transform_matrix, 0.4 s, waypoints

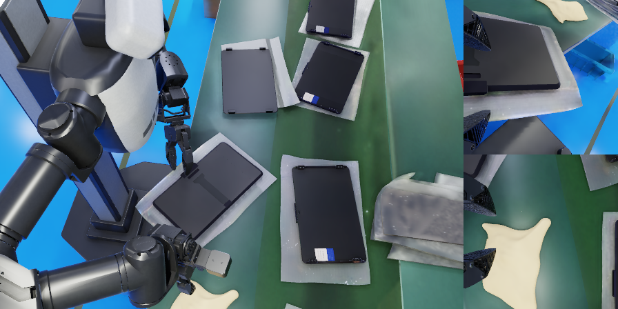R 270 -381 146, 17 -3 -98, -20 -98 0, 46. L 138 -19 42, 14 -69 -71, -66 47 -58, 80. Camera 404 -660 1242, -7 52 -85, 99 14 0
right matrix: 0.965 -0.200 0.170 0.270 -0.198 -0.980 -0.032 -0.381 0.173 -0.003 -0.985 0.146; gripper: 0.046
left matrix: -0.734 -0.665 0.139 0.138 -0.556 0.471 -0.685 -0.019 0.390 -0.580 -0.715 0.042; gripper: 0.080

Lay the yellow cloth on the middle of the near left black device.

right matrix: 0.965 -0.200 0.172 0.270 -0.197 -0.980 -0.030 -0.381 0.174 -0.005 -0.985 0.146
left matrix: -0.749 -0.645 0.154 0.143 -0.554 0.482 -0.679 0.006 0.364 -0.593 -0.718 0.055
